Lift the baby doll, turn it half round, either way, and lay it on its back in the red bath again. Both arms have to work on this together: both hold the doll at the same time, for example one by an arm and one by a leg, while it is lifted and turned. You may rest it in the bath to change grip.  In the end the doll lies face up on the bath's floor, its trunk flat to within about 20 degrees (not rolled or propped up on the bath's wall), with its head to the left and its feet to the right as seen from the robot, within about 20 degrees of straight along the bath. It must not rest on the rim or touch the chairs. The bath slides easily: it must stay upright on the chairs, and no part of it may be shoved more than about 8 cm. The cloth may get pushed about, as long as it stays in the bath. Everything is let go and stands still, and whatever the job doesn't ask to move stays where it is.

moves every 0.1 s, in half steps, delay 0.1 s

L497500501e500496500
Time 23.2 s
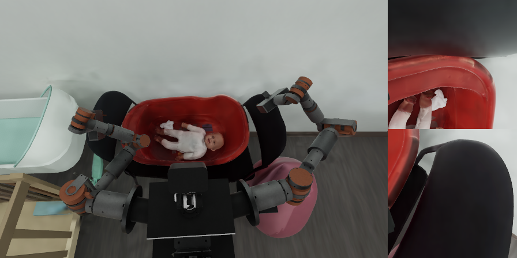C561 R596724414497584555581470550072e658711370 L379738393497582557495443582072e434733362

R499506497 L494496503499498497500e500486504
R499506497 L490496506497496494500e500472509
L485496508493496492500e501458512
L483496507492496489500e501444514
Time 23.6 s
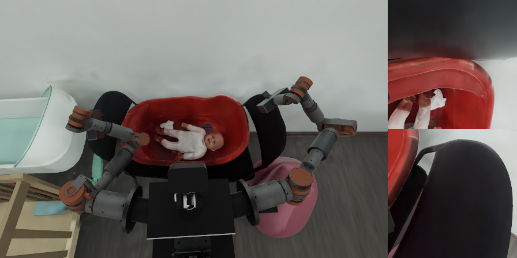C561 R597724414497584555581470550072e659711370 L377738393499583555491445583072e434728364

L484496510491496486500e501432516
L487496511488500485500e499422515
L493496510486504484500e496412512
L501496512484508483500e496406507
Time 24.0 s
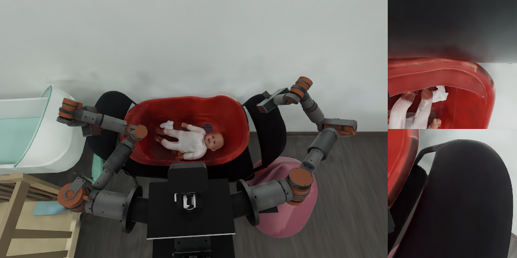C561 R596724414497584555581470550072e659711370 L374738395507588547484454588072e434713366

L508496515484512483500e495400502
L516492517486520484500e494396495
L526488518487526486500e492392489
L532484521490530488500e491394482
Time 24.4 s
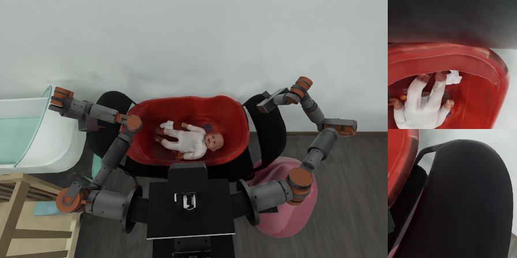C561 R596724414497584555581470550072e659711370 L376738397523591533491468594072e433692366

L541476526493538492500e488394476
L546468529496542495500e487396468
L550462533501546498500e487402464
L553456537506548501500e485408460
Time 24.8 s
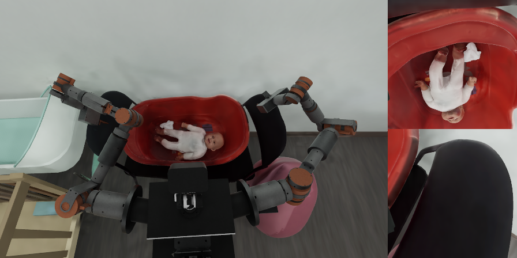C561 R596724414497584555581470550072e659711370 L384733402535592519518473595072e431670361

L555448538510548503500e485414456
L556440539513548505500e486422454
L558436540517546507500e486430454
L558434540520542508500e488438453
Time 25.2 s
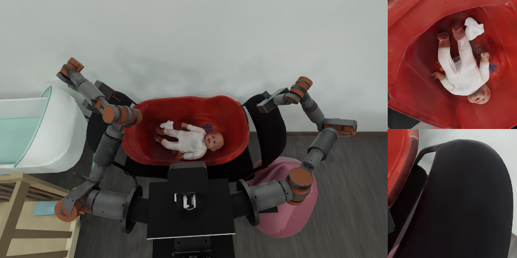C561 R596724414497584555581470550072e659711370 L396723410537592512552469579072e428652351

L557432537520540508500e489446456
L551436531519536508500e489454460
L544442528519528508500e491462466
L538450522517522507500e495472470
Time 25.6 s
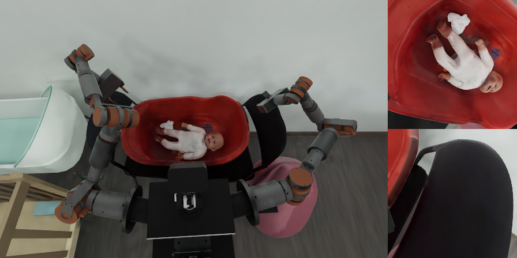C561 R596724414497584555581470550072e659711370 L407710417534593515575464556072e426641343

L528462515512516504500e495480479
L516478508506508501500e495488488
L504490505e498496495
L499496502
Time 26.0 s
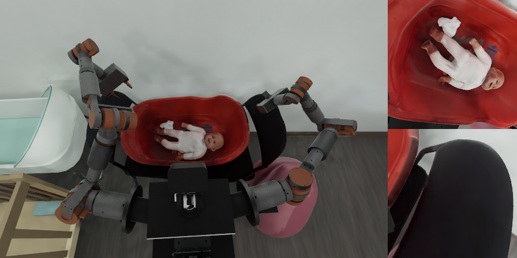C561 R596724414497584555581470550072e659711370 L413704420533593517581462545072e425637339

L498498504
L498498504
hold
L499496502
L500502500499502502500e502500501
L501518498497508505500e499504506
L504536497494514508500e498508512
L505554494490520511500e496514520
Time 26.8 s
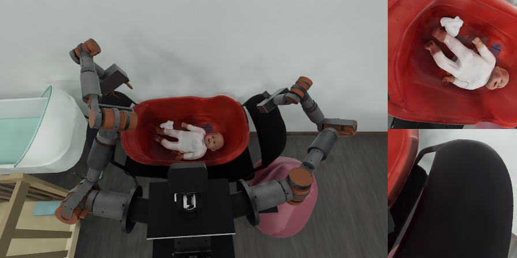C561 R596724414497584555581470550072e659711370 L413706420531594515584465541072e425638340

L506568492488528514500e495518527
L510578489484536517500e492522532
L513588489484544518500e491526538
L513596489484550517500e490532540
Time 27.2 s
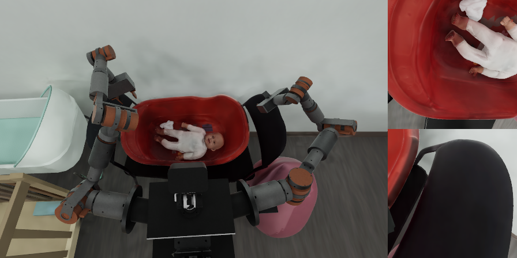C561 R596724414497584555581470550072e659711370 L414719418523597501594477526072e424641344

L517600489483554516500e490538545
L521602491484560514500e489542546
L528602494485566510500e489546546
L536602496486568509500e491552547
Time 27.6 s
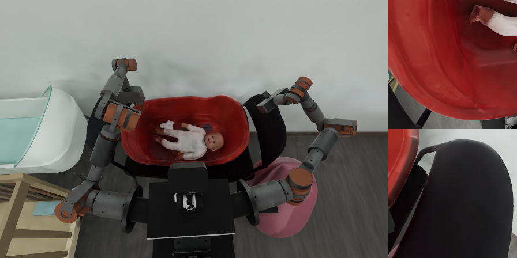C561 R596724414497584555581470550072e659711370 L417740416506598483599491486072e422649354

L544600498488570505500e492556545
L554598501489572499500e493560544
L563596504491572495500e494564542
L573592507496570491500e493564539
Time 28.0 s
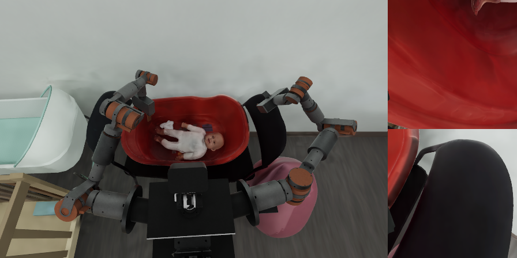C561 R596724414497584555581470550072e659711370 L426762416490596476577492436072e421661364

L583586510499568488500e494564533
L590576509501566485500e495566531
L596566507503562481500e495566527
L597558508505556482500e497566523
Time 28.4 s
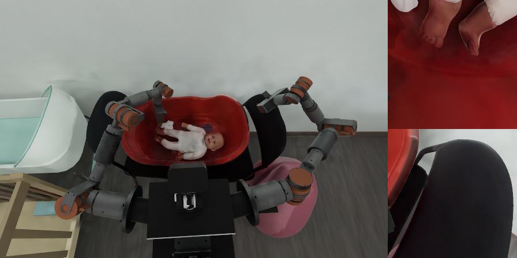C561 R596724414497584555581470550072e659711370 L443780419486597482532487406072e420675371

L599548509506552480500e499566520
L596538510508546480500e499560515
L590530509508540480500e498556512
L579520512510536481500e498550508
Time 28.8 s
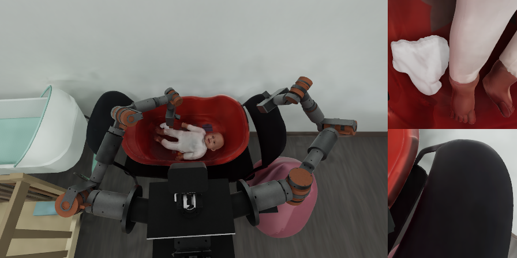C561 R596724414497584555581470550072e659711370 L467791422496600493485493401072e419690376

L571514510509530482500e499544506
L562508510508524484500e500542504
L552506509508518489500e498534504
L539502507507514490500e501526503
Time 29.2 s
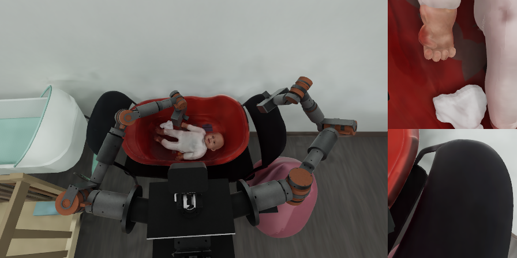C561 R596724414497584555581470550072e659711370 L481793425507600500465502406072e419698377

L527500505505510491500e497516501
L513500505502504496500e500510500
L504502502e503506499
L500500500
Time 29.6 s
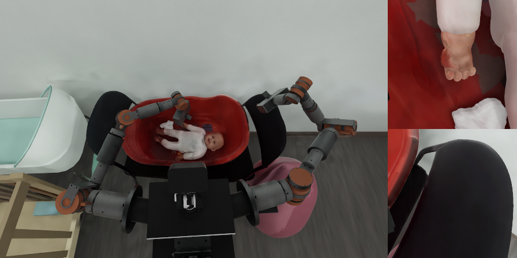C561 R596724414497584555581470550072e659711370 L486793427513599503459508409072e419703377

hold
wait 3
R497500501e499500502
R490502502498504504500e493502505
R480506503496508507500e483506511
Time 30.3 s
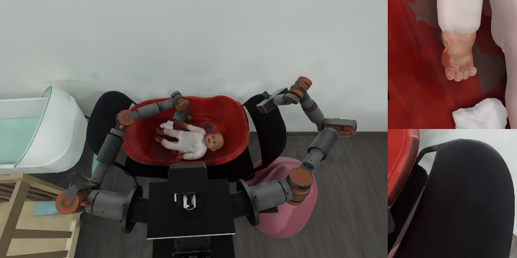C561 R596725414497584554581471550072e658711370 L486793427513599503459508409072e419703377

R468510506495510509500e475508518
R456512506495512513500e466510523
R446514503494514515500e457510525
R437518503493516514500e448510529
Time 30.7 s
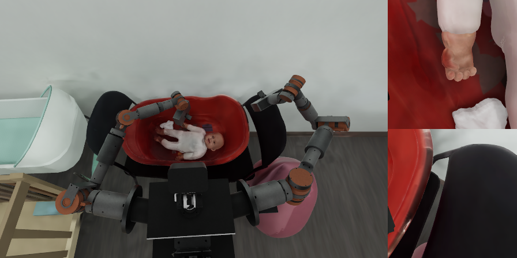C561 R588727415494585552588480543072e652713374 L486793427513599503459508409072e419703377

R429518501490520515500e440510532
R421520499489522517500e431510532
R414520496492522516500e425510531
R410522491490526515500e422508529
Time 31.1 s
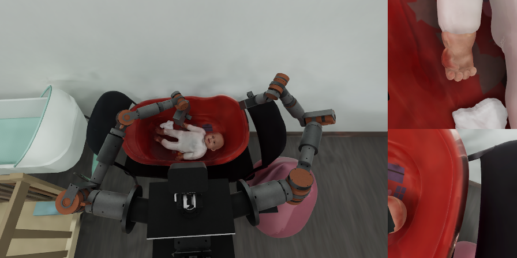C561 R573731416491588547596494528072e638715381 L486793427513599503459508409072e419703377

R405522486490526515500e414504527
R403520483491526513500e409504522
R399520476492528511500e401502520
R398520471493530510500e399498515
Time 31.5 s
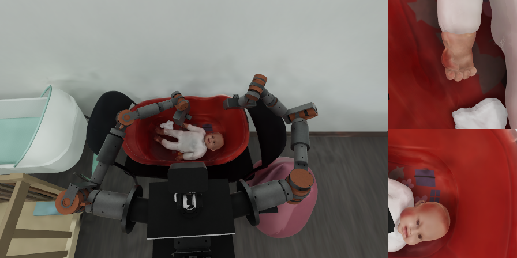C561 R552736413491590542600507506072e620716386 L486793427513599503459508409072e419703377

R398518467495530509500e401496509
R402516462498528508500e402494502
R404516459498528508500e402494498
R408514456501528507500e403492492
